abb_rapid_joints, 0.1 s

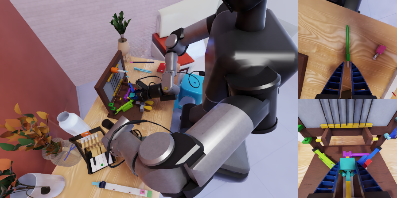R joints -63 -19 98 -90 7 86 26, 446 -12 95, 87 -2 -50, -3 -100 0, 41. L joints -69 68 -94 -83 103 58 -134, 320 308 62, -21 -8 -97, -33 94 -1, 17. Camera 220 458 796, 13 -55 -83, -97 -22 -1
T_ROB_R: MoveAbsJ [-62.5,-18.9,97.6,-90.3,6.9,85.9,25.7], vmax, fine, tool0;
T_ROB_R: g_MoveTo 41.5;
T_ROB_L: MoveAbsJ [-68.6,67.8,-93.7,-82.8,102.5,58.4,-133.7], vmax, fine, tool0;
T_ROB_L: g_MoveTo 17.2;

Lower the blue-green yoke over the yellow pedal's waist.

T_ROB_R: MoveAbsJ [-62.2,-18.8,97.8,-90.8,7.1,86.5,25.8], vmax, fine, tool0;
T_ROB_R: g_MoveTo 0.0;
T_ROB_L: g_MoveTo 17.4;
